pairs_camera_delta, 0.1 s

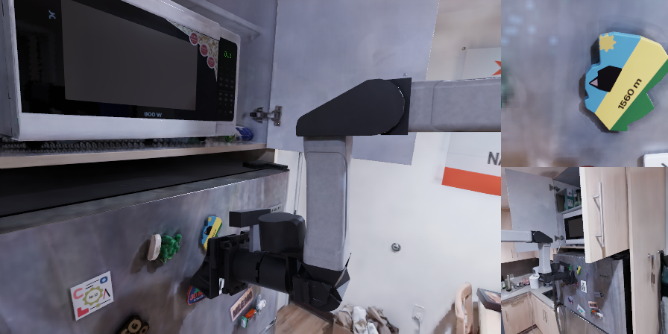R -87 221 542, -80 3 60, 60 6 80, 59. Camera 69, 6 -98 -17

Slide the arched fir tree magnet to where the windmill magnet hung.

position x=+6 y=+29 z=-5 rotation rx=-1.9 ry=+1.8 rz=-2.7 grip=-10
